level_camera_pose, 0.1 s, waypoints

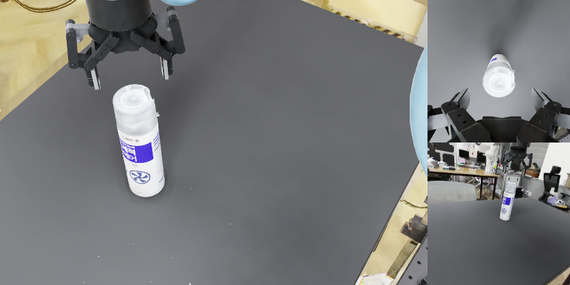R -111 544 543, 0 100 -1, 98 0 20, 85. Camera 800, 0 78 62, 100 0 0
R472636386500600499598500520085

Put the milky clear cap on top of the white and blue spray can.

R472634386499600499598501520085
